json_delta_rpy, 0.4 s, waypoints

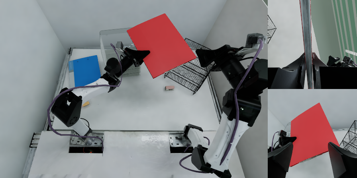R 227 -257 545, 95 30 5, 30 -88 -38, 70. L 355 -46 399, 63 -72 30, -23 19 95, 8. Camera -166 17 965, 48 0 -88, 0 -100 0

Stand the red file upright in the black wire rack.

{"right": {"position": {"x": 16.9, "y": 9.1, "z": -7.6}, "rotation": {"roll": 5.8, "pitch": 4.8, "yaw": 2.9}}, "left": {"position": {"x": 56.2, "y": -3.7, "z": 68.4}, "rotation": {"roll": -15.8, "pitch": 0.3, "yaw": 13.2}, "grip": 0.00}}
